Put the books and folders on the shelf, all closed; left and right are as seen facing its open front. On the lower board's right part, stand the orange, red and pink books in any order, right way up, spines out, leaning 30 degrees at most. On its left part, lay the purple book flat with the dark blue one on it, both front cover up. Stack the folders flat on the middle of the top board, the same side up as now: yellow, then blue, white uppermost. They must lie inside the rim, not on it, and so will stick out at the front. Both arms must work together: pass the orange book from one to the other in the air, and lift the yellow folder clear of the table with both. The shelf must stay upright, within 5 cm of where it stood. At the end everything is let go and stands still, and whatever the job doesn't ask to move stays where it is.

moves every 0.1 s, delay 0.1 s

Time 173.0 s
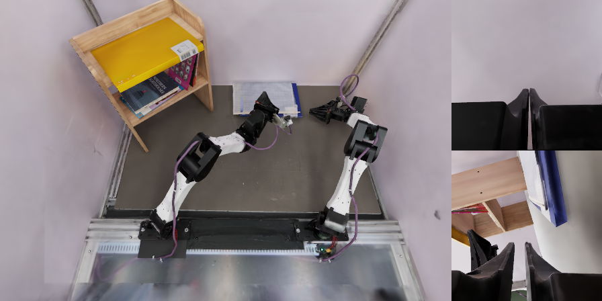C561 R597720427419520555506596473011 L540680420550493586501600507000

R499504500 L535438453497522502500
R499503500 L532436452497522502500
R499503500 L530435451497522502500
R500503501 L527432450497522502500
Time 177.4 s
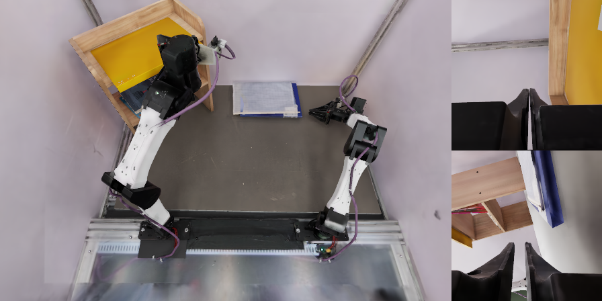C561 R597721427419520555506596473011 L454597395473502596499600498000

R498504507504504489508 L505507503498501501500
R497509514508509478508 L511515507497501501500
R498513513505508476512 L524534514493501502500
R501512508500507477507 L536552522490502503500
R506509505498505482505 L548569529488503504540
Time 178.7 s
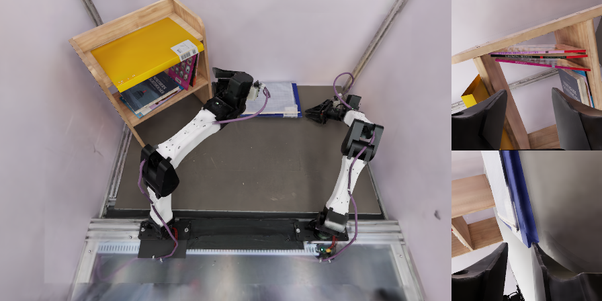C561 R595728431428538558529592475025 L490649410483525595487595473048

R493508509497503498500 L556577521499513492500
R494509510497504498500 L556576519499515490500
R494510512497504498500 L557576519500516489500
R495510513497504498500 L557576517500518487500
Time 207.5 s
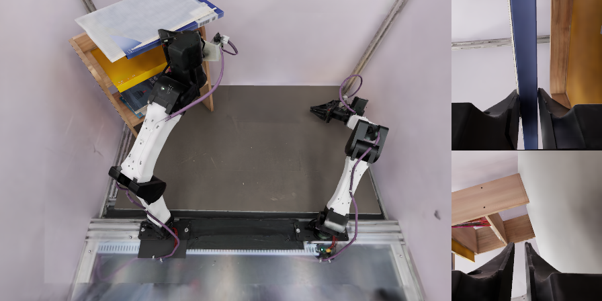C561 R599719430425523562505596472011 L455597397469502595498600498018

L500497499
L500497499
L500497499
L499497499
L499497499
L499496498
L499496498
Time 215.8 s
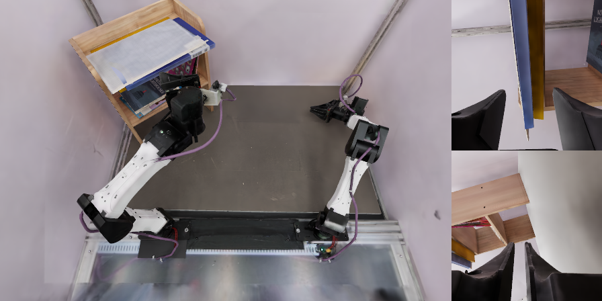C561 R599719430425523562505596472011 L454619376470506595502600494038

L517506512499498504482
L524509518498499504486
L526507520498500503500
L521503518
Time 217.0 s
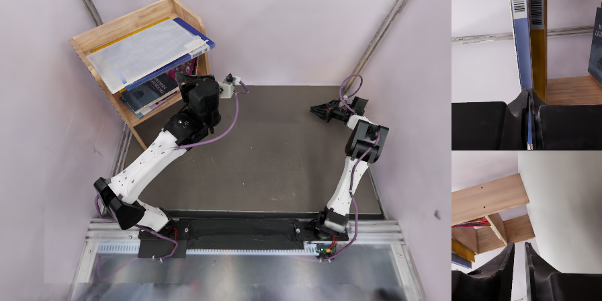C561 R599719430425523562505596472011 L463619383468505595500600495000

L489503519
L486502522
L485500523
L488499523
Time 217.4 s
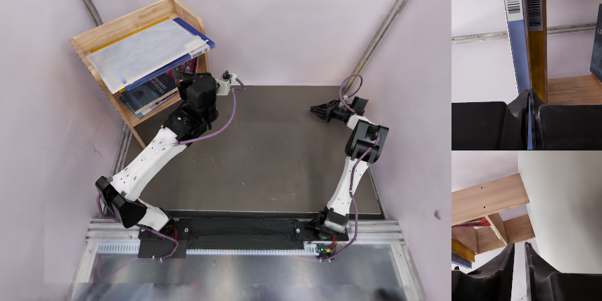C561 R599719430425523562505596472011 L460620387466505594499600494000

L489500523
L489501523
L490501520
L492501518
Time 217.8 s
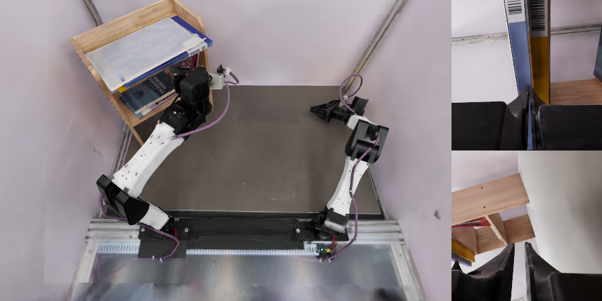C561 R599719430425523562505596472011 L455620393466505594499600494000

L496500513
L498500510
L499500507
L498500506
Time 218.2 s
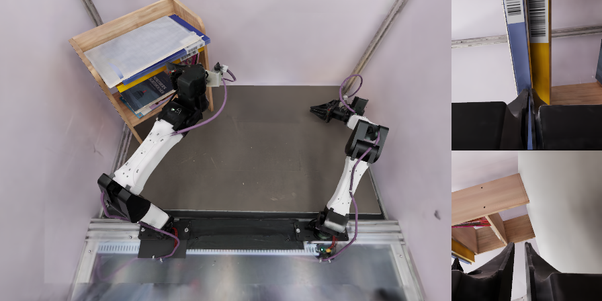C561 R599719430425523562505596472011 L454620396467506594499600494000

L501500502
L503500499
L510500490
L515500482
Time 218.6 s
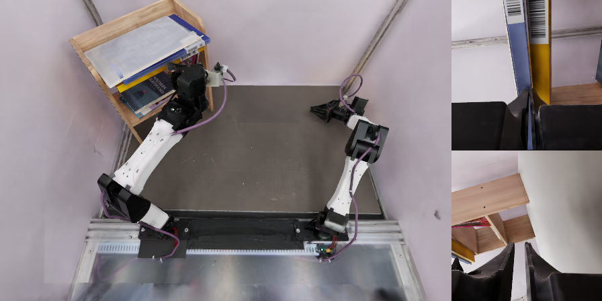C561 R599719430425523562505596472011 L454620396467506594499600494000

L520500475500501500536
L517501471500499499536
L507501475500498499530
L500504480499497500500
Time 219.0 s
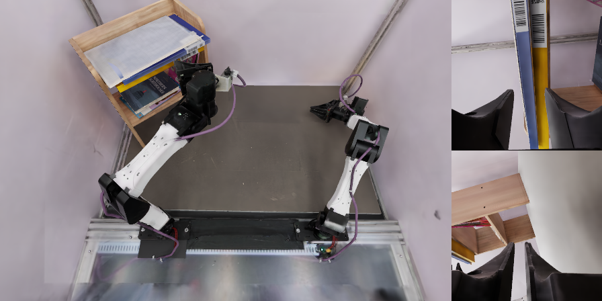C561 R599719430425523562505596472011 L463619390471505596499600495034

L495507488498497500500
L495509493498497501500
L496511496497498501500
L497511496497499501500
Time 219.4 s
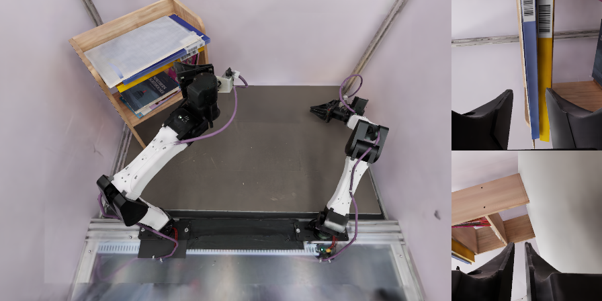C561 R599719430425523562505596472011 L463617387468503595500600496035

L498511497497500501500
L499511497497500501500
L499509498497500502500
L499506498
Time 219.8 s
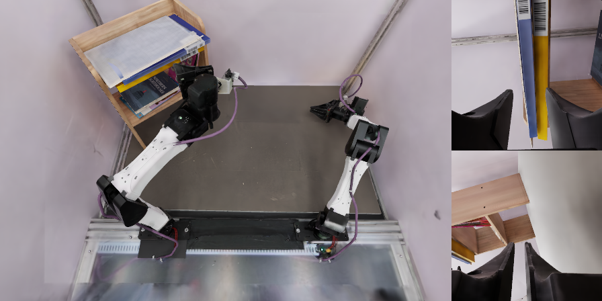C561 R599719430425523562505596472011 L462619387468504595500600495035

L499503498
hold
hold
hold
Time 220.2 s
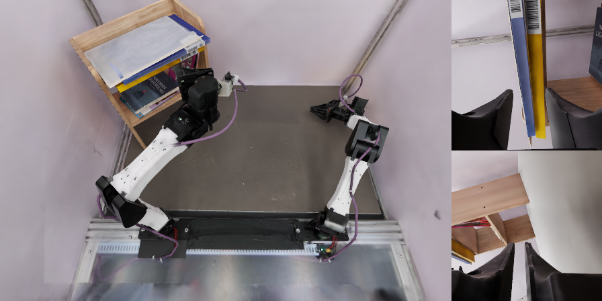C561 R599719430425523562505596472011 L462620386468506595499600494035

hold
hold
hold
hold
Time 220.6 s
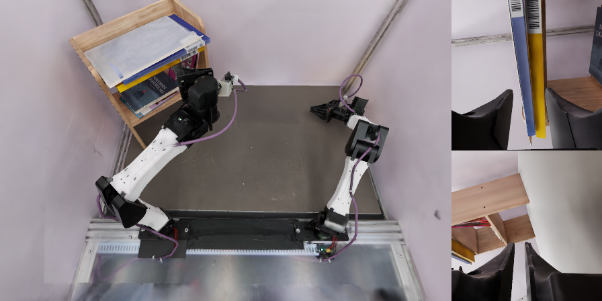C561 R599719430425523562505596472011 L462620386468506594499600494035

hold
hold
hold
hold
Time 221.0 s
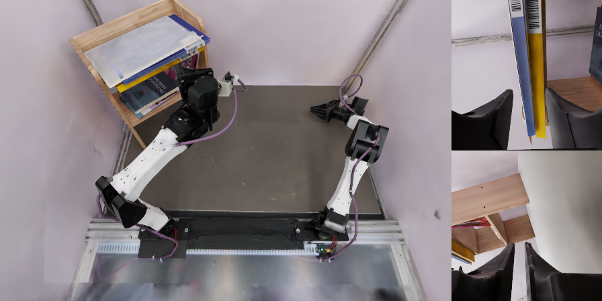C561 R599719430425523562505596472011 L462620386468506594499600494035

hold
hold
hold
hold
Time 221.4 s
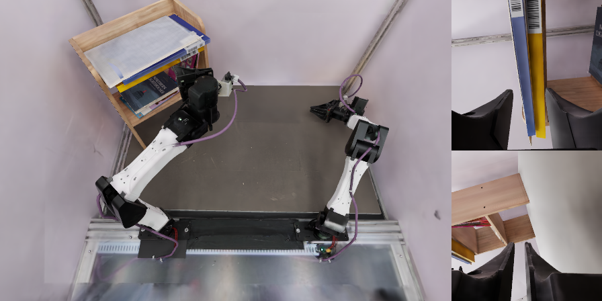C561 R599719430425523562505596472011 L462620386468506594499600494035

done
